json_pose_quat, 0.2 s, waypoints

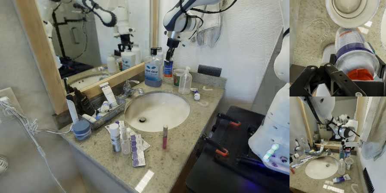R 637 -303 159, 14 7 -99, -34 94 2, 65. Camera 108 587 489, 55 -66 -50, -77 -64 -1
{"arm": {"position": [0.637, -0.303, 0.159], "rotation": [0.073, -0.169, 0.983, 0.024], "gripper": 0.065}}

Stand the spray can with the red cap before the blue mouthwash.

{"arm": {"position": [0.645, -0.307, 0.130], "rotation": [0.083, -0.166, 0.983, 0.016], "gripper": 0.025}}
